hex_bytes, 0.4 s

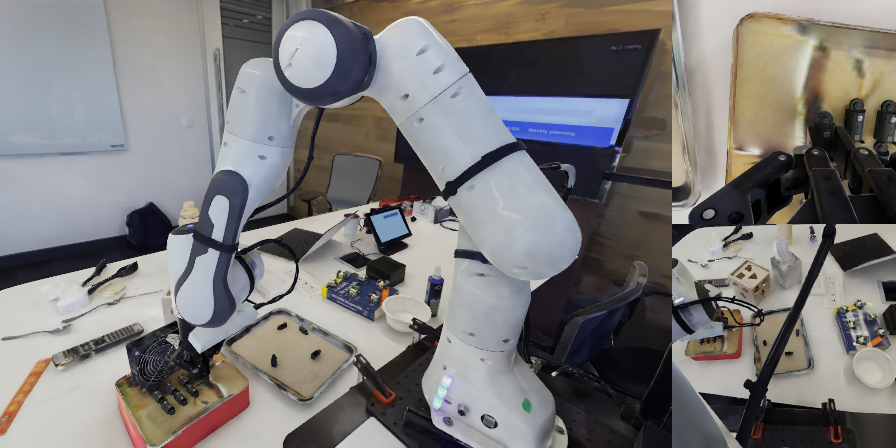R -264 571 564, -1 100 0, -58 0 -81, 14. Camera 664, 2 35 94, 100 -6 0

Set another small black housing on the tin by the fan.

7EE81087D8038037F2FFF
